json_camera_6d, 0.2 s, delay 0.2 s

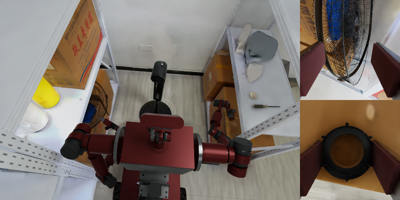R 756 138 1599, 49 37 79, 8 88 -46, 50. L -380 169 1410, -78 -33 53, -37 -44 -82, 52. Camera 2082, 2 -46 -89
{"right": {"position": [0.756, 0.138, 1.599], "rotation": [0.869, -0.288, -0.403, 0.078, 0.883, -0.463], "gripper": 0.050}, "left": {"position": [-0.380, 0.169, 1.410], "rotation": [-0.502, 0.837, -0.220, -0.367, -0.436, -0.822], "gripper": 0.052}}

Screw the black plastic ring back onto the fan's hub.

{"right": {"position": [0.752, 0.130, 1.585], "rotation": [0.871, -0.287, -0.399, 0.078, 0.882, -0.465], "gripper": 0.009}, "left": {"position": [-0.381, 0.169, 1.412], "rotation": [-0.503, 0.836, -0.219, -0.367, -0.436, -0.821], "gripper": 0.052}}
